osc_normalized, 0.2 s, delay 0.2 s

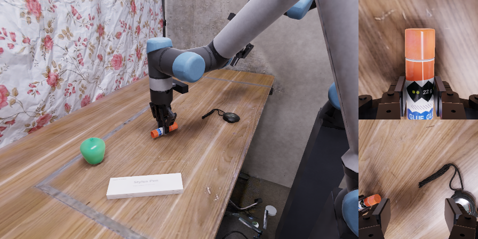R 452 -137 225, 34 29 -89, -68 -57 -45, 52. L 593 139 29, 0 -1 -100, -90 43 0, 25. Camera 253 705 436, 38 -78 -49, -90 -44 0

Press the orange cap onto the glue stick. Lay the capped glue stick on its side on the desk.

[0.000, 0.000, 0.000, 0.000, 0.000, 0.000, -0.23, 0.000, 0.000, 0.000, 0.000, 0.000, 0.000, 1.00]
